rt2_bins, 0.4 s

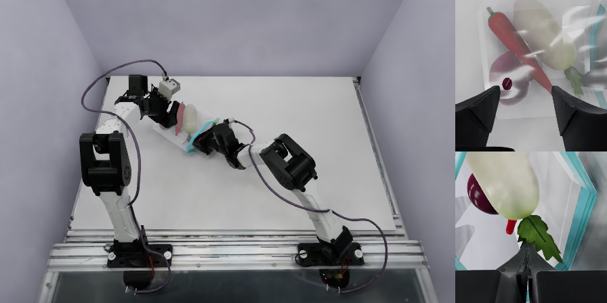R 428 162 35, 63 68 -37, -25 -28 -93, 0. L 487 242 104, 53 -46 -71, -65 -76 1, 65. Camera -170 29 967, 50 -1 -86, -1 -100 0

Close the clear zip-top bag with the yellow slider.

0 127 124 128 128 128 129 255 128 128 128 128 128 129 68
